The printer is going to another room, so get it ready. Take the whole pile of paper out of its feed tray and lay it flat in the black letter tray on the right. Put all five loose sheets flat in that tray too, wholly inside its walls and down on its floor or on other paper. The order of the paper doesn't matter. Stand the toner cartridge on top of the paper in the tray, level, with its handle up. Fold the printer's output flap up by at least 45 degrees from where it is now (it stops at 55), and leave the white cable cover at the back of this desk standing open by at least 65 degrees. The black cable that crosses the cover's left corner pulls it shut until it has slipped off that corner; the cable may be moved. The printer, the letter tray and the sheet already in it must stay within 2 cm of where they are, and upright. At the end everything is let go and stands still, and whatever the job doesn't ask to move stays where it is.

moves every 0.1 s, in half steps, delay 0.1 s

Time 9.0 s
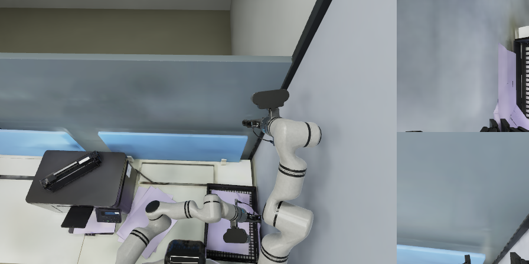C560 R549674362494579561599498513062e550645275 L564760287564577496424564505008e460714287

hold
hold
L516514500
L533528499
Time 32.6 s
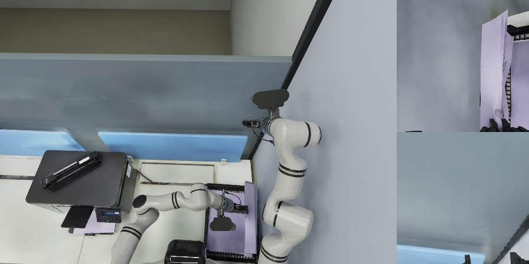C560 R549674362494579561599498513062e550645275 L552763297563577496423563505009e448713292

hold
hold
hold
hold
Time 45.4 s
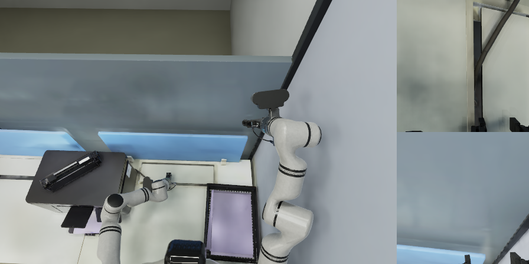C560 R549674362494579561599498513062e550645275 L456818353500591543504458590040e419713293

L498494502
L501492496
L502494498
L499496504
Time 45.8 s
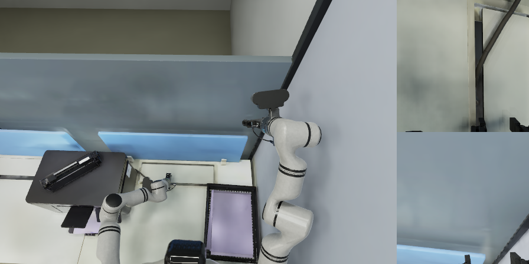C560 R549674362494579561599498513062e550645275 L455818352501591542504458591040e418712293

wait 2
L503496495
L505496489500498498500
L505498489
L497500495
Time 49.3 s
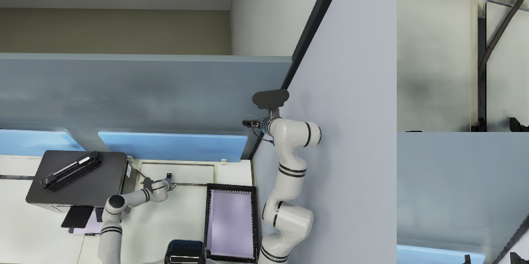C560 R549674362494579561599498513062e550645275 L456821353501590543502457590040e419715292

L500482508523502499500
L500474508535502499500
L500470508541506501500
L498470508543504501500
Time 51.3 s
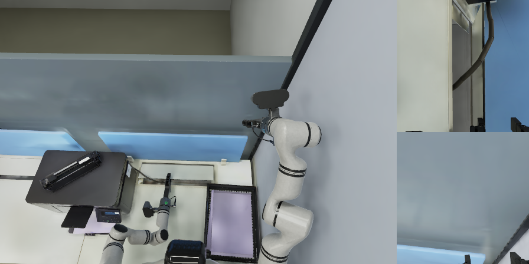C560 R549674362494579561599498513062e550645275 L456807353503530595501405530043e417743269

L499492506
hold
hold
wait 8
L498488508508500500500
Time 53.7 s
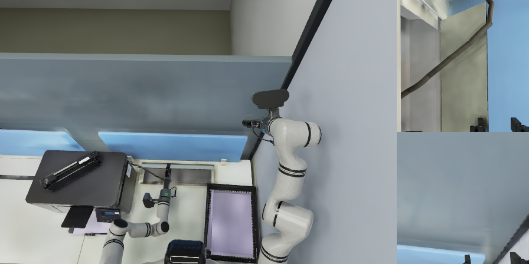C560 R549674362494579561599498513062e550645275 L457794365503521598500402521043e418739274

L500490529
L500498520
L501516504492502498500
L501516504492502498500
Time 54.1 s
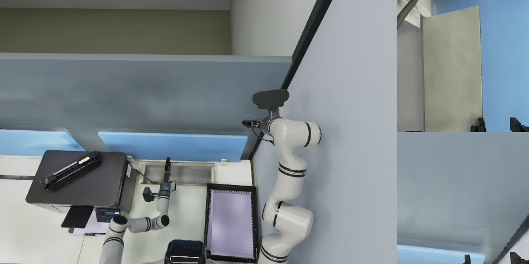C560 R549674362494579561599498513062e550645275 L456789371502519598502402519041e418737277

L501516506494500499500
L503516507
L505518505492502498500
L508520502492502498500
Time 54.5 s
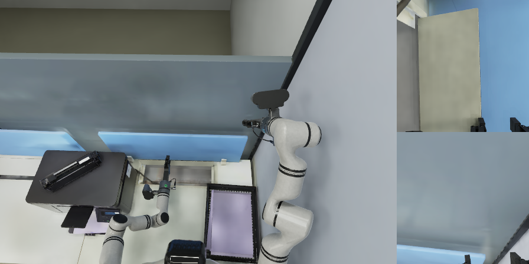C560 R549674362494579561599498513062e550645275 L456788373502519598502402519041e418736278

L503518497494502499500
L502520492494500499500
L504522491492500498500
L504522491492502498500
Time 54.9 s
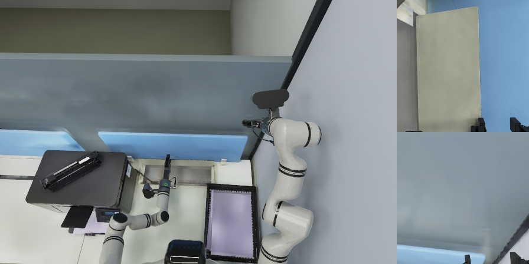C560 R549674362494579561599498513062e550645275 L456788374502519598502402519041e418735279

L504520491494502499500
L499514496
L499510496
L503508497
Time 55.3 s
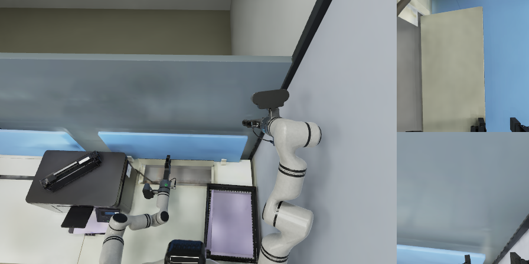C560 R549674362494579561599498513062e550645275 L456790374503521598501402521041e418735279

L503506497
hold
hold
hold
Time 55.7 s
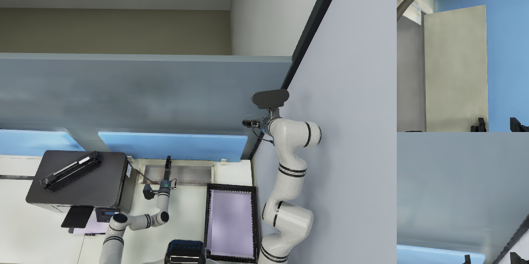C560 R549674362494579561599498513062e550645275 L457791373503522598501402522041e418735278

hold
L495492466500500500460
L492484433500500500460
L479480399498504510472
L469476381498508520491
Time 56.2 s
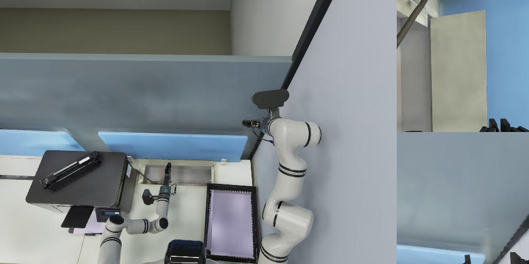C560 R549674362494579561599498513062e550645275 L457789363505523597503403523005e413735276

L460484373497516534500
L456488374496522546500e427488459
L450490374496524554500e430486456
L446492373496524554500
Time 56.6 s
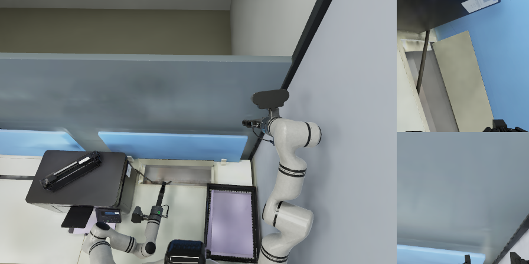C560 R549674362494579561599498513062e550645275 L452787336512529595533409524000e400734270

L436494382499522559500
L428492388503520562500
L419494392506518565500
L412494397510516566500
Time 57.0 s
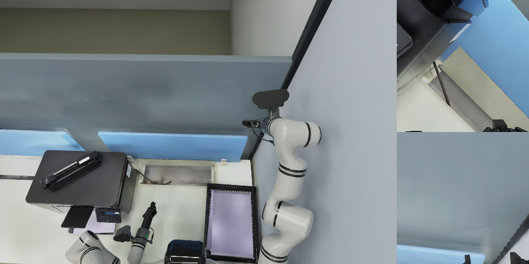C560 R549674362494579561599498513062e550645275 L439787311514535593573433514000e391732261

L402494405511510562500e456498411
L397494410510504557500e453490398
L381498417507494551500
L375496427507490544500
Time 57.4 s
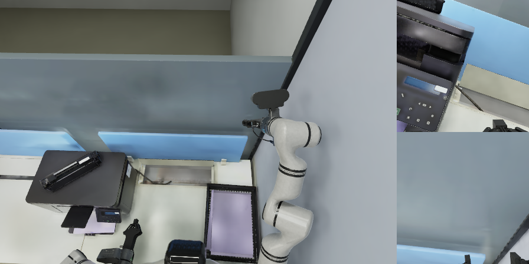C560 R549674362494579561599498513062e550645275 L420786291505533594595470506000e384732244

L370494439508486539500e473470410
L368492447509482535500e477466409
L362494457505478526500
L360492474506476518500
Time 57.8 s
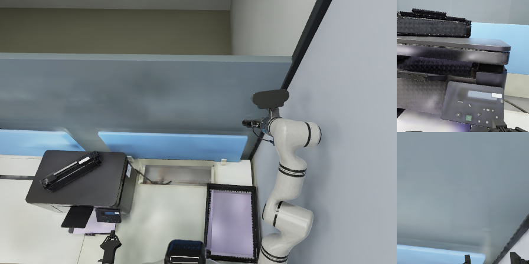C560 R549674362494579561599498513062e550645275 L394786280487527595599494515000e379727229

L360486494508474512500
L366486503507472508500e482462478
L397480522503482505500e477456491
L428478527500492502500
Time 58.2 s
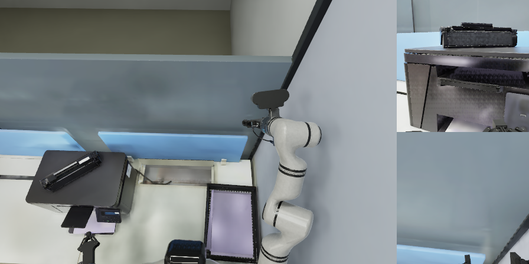C560 R549674362494579561599498513062e550645275 L367783279468521592594499533000e376722224

L462460533
L483448531
L494442527
L496442526
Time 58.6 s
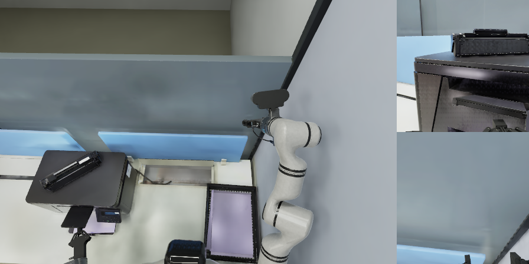C560 R549674362494579561599498513062e550645275 L360776284465521591593499536000e372713227

L497446530
L498446536
L499454541
L499462541
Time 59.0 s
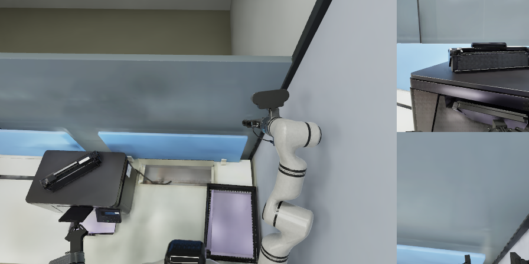C560 R549674362494579561599498513062e550645275 L360767290465521591593499536000e369704231

L501472535
L499476531
L500486518e498482502
L500490510
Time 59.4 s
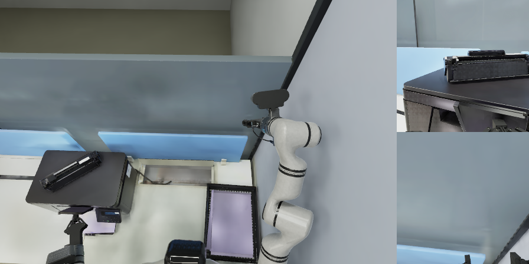C560 R549674362494579561599498513062e550645275 L360762296465521591594500535000e368699235

hold
hold
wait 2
L510496474500500500522
L519496443500498500522
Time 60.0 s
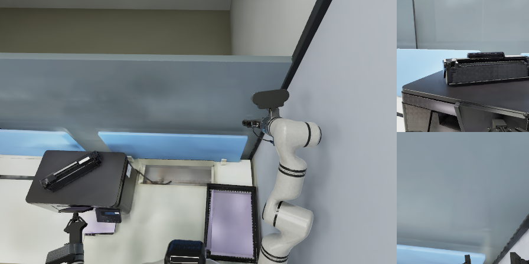C560 R549674362494579561599498513062e550645275 L360761296466520592594500535002e368698234

L500516436501480478518
L477534448503462458500
L461544465502456451500
L457550474502454451500
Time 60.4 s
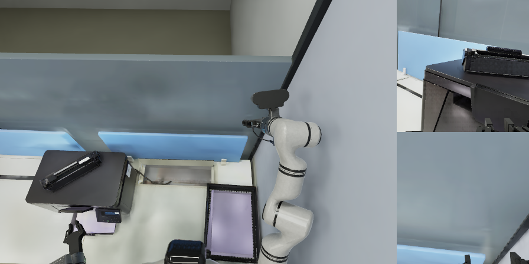C560 R549674362494579561599498513062e550645275 L358765285455527585584482551022e368700229

L453548481502454453500
L454546486502456453500
L452544485502456453500
L452542487502456453500
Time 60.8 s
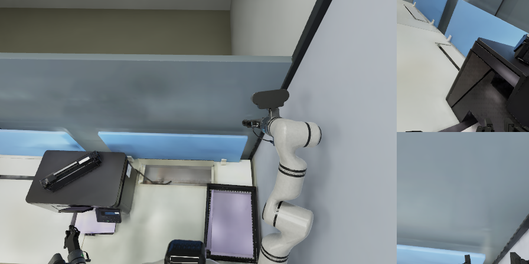C560 R549674362494579561599498513062e550645275 L349775281442544568551455573022e368696231

L455540492506454456500
L458538497509452461500
L465540501511448461500
L466540505512446464500e502484517
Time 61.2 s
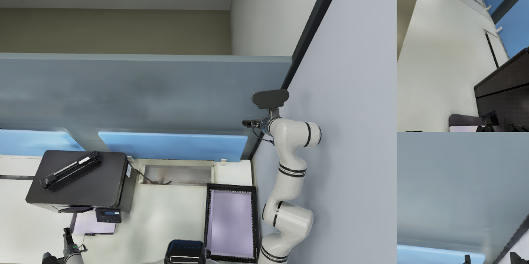C560 R549674362494579561599498513062e550645275 L341785279438561550507441581022e368687236

L469540510515446469500e500496516
L472542506515444470500
L477542511517442469500
L480542518519442469500
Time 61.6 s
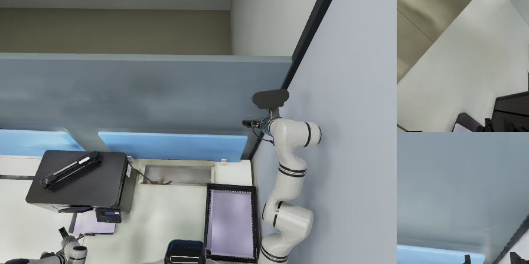C560 R549674362494579561599498513062e550645275 L335792279437570533467437570022e368685239

L479544514517442469500
L482544517517442467500
L484544517517444469500
L486546519517448471500
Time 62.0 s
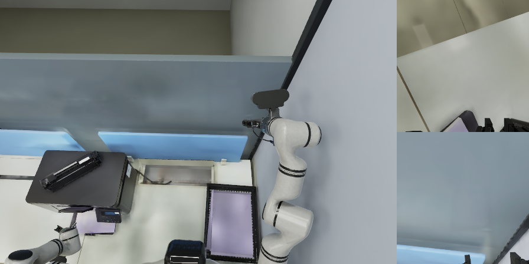C560 R549674362494579561599498513062e550645275 L328801281444581515426443536022e369686245

L499550514512468482500
L507550508506488493500
L512536501
L504512499
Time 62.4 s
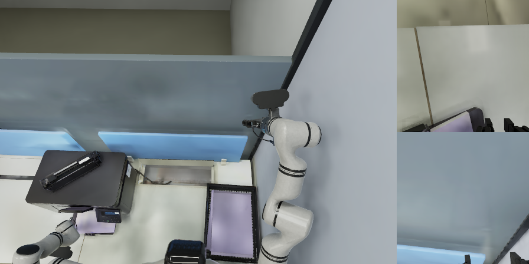C560 R549674362494579561599498513062e550645275 L327810284450586511416449517022e369691248

hold
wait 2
L500512502
L499524506
L505526505
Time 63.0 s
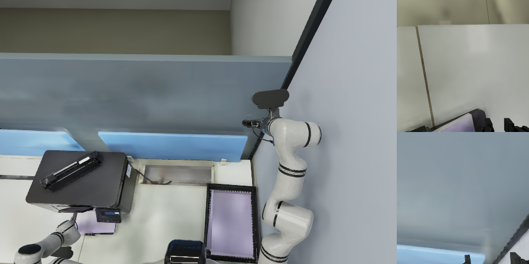C560 R549674362494579561599498513062e550645275 L327812283450586510416449517022e369693249

L509522506
L507514504
L505510503
L508506502
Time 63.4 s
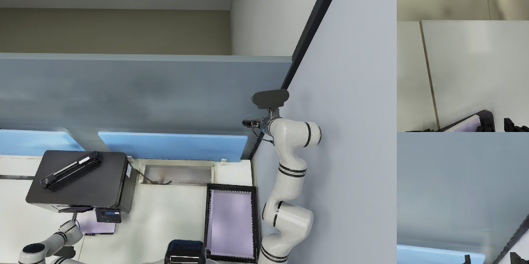C560 R549674362494579561599498513062e550645275 L328816284451586510415449517022e370697249

L510502500
L514500501
L514500501
L514500501
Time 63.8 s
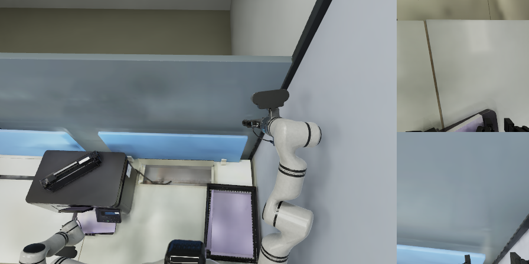C560 R549674362494579561599498513062e550645275 L329816284450586510416449517022e370697249

L516502501
L514502501
L512504503
L510504502
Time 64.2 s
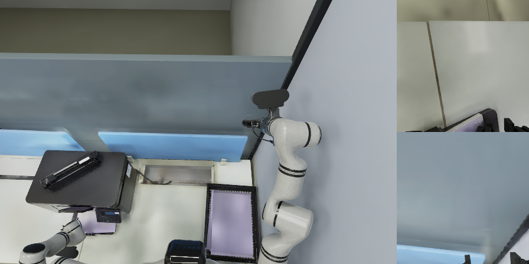C560 R549674362494579561599498513062e550645275 L330815284449586510416448517022e370697249

L508504502
L508504502
L508504502
L508504502
L506504501
L506504501
L506502501
L504502501
L504502501
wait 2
L506502501
L508502500
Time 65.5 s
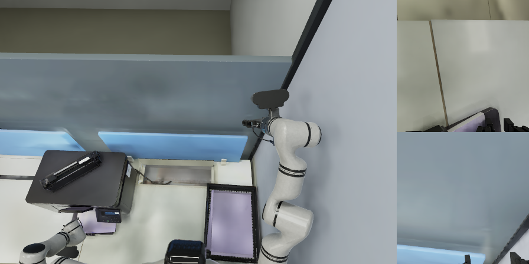C560 R549674362494579561599498513062e550645275 L331816284450586510416449517021e370697249

L505470495
L502440490
L529436471503506515500
L563448454505512526500
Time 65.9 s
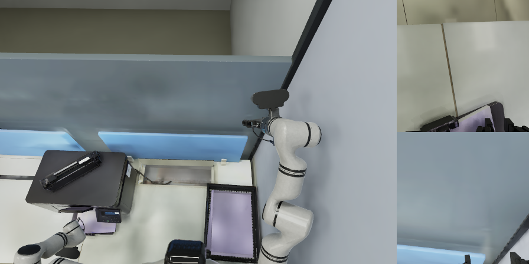C560 R549674362494579561599498513062e550645275 L337811283452587512415450517022e369694248

L610476455502512527500
L607480468503504531500
L630498487505494532500
L638508504507484534500e618708561
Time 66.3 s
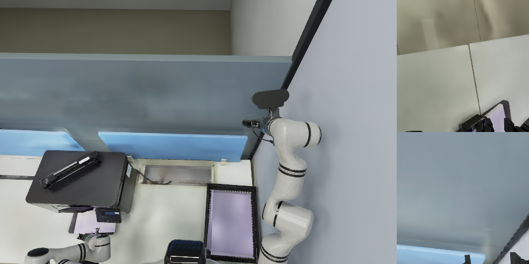C560 R549674362494579561599498513062e550645275 L357806274437576515426435518022e374708248

L646516516507480532500e662692564
L648522514506476530500
L618528532504476528500
L586532546501476523500
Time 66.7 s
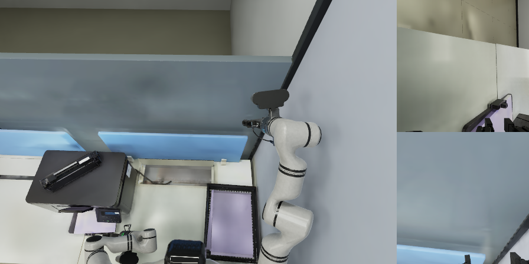C560 R549674362494579561599498513062e550645275 L383809277419559506441419504022e401741260

L542530544501486515500
L515530534501496506500
L490518518501498506500
L485510511
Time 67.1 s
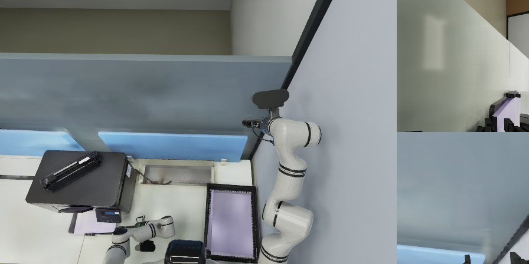C560 R549674362494579561599498513062e550645275 L391817283415553498447415499022e421746266

L487500505
L489496504e498494510
L491494504e498494510
L493494505
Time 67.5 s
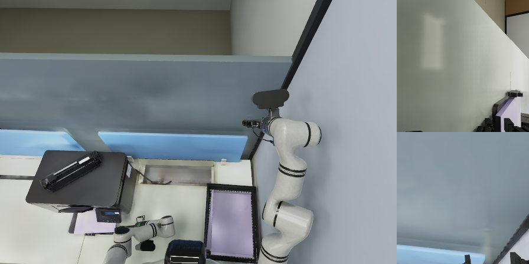C560 R549674362494579561599498513062e550645275 L390818284414552498448414499022e422745267

L493496505
L491496504
L493496503
L495496503
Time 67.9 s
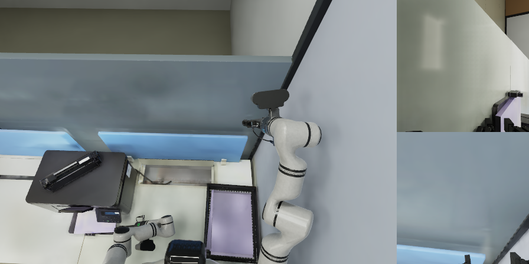C560 R549674362494579561599498513062e550645275 L390818284414552498448414499021e422745267

L496496501
L498496502
L498496500
hold
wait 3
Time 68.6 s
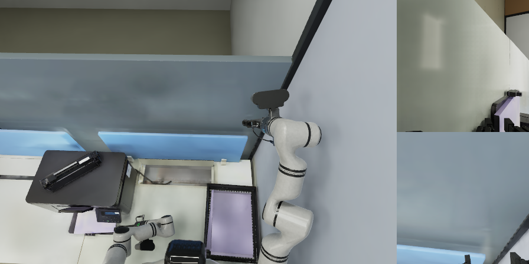C560 R549674362494579561599498513062e550645275 L390818284414551498449414499022e422745267

L496500499500502500500
L492500498500506500500
L486500497
L482500496
L488500499
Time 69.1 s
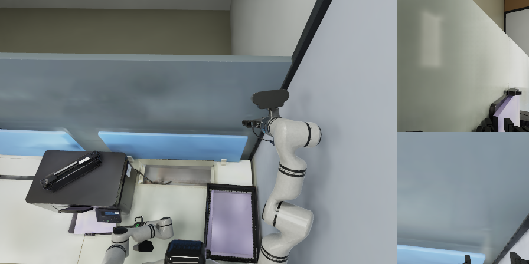C560 R549674362494579561599498513062e550645275 L388817284414551501449414500022e420745267

L490502498
L490504500e492490510
L492502498e494492511
hold
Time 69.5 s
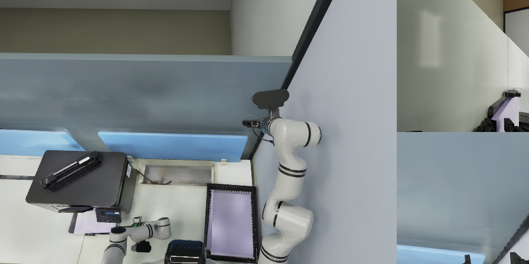C560 R549674362494579561599498513062e550645275 L386818284414551500449414500022e418744267

hold
hold
L500500500500498500478
L500500500500500500478
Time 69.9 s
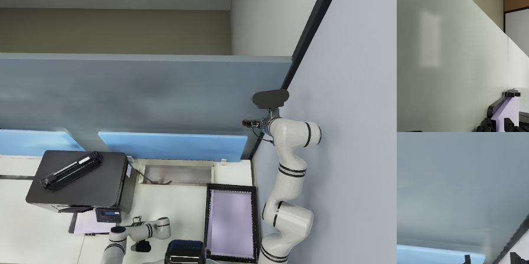C560 R549674362494579561599498513062e550645275 L386818284414551500449414500017e418744268

L500500502500500500488
L500500500500500500491
L500500500500500500491
L500500500500500500491
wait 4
L500492500496500501491
L500484500493500505491
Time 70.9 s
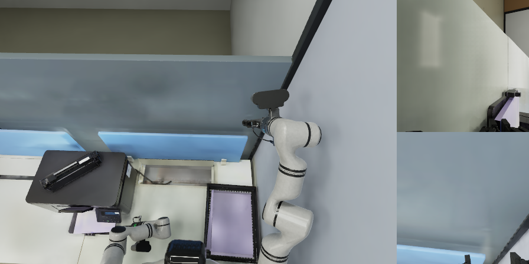C560 R549674362494579561599498513062e550645275 L386817284414551500449414500010e418744268

L500478502492500507491
L500476500492500507491
L502474500490500506491
L502474500490500508492
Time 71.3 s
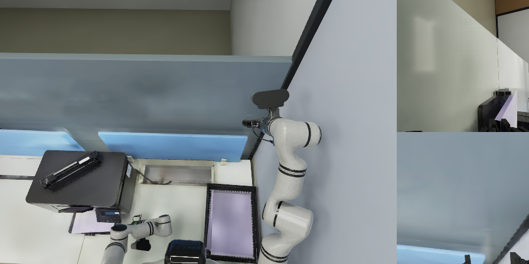C560 R549674362494579561599498513062e550645275 L385813284412547497452412505010e420743270

L502474502492500507492
L502476500492500507492e511486523
L500486500495500505492e508486520
L500494502
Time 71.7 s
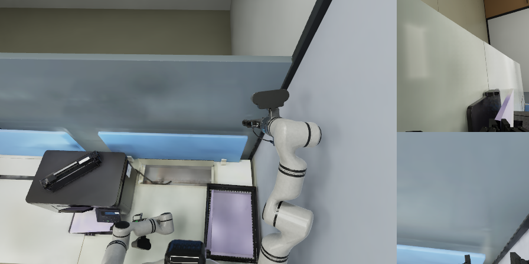C560 R549674362494579561599498513062e550645275 L386809284410543495456411511009e422741272

hold
hold
hold
L500496484
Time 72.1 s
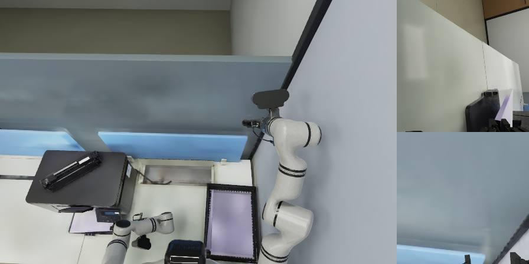C560 R549674362494579561599498513062e550645275 L386808284410543495457410511009e422741273

L501496467
L500496453496498499492
L500496453
L499496451
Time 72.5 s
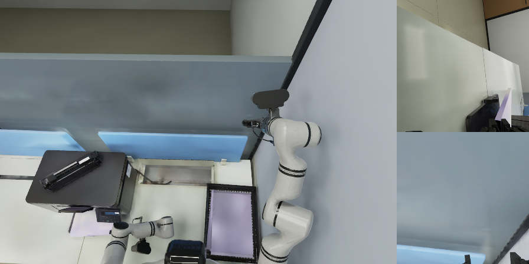C560 R549674362494579561599498513062e550645275 L386808279410543495456411511009e420742271

L499496451e493500496
L499496451496498501492e496498501
L502498455496496501492
L502500455
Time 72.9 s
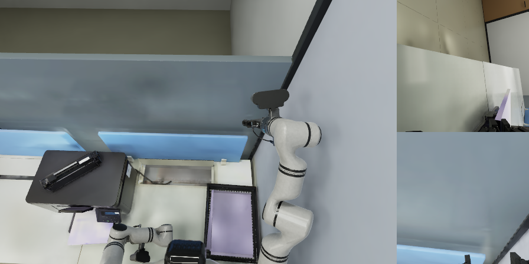C560 R549674362494579561599498513062e550645275 L386807270410543494457411511009e418743270

L502500451498496500492
L503504460e500500500
L503508470500498500492e505498505
L503508484
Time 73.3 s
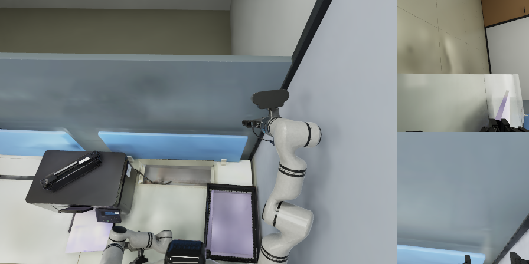C560 R549674362494579561599498513062e550645275 L386807262410542492457410510009e417744268

L504504493
L503504495
L503504495
L503504495
L503504495
L503502497
L503502497
hold
L500502498500500498518
L500502498500500498518
